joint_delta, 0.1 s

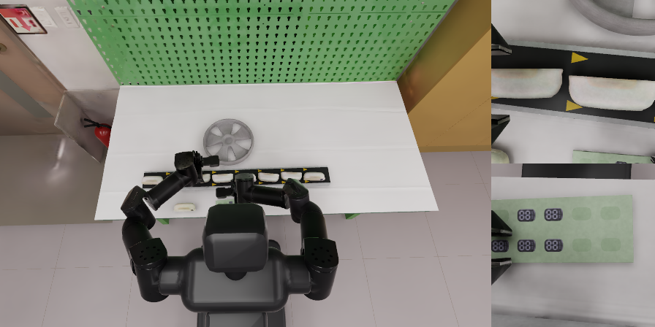R joints -54 -8 101 -71 -18 57 36, 383 -12 16, 0 1 -100, 100 7 0, 20. L joints -46 33 -70 -79 -18 48 -71, 488 216 106, 0 -3 -100, -99 -13 0, 63. Camera -23 -20 1427, 40 -1 -92, 0 -100 1

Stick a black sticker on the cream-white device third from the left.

R501500502500503497501480 L501497500508501496503501
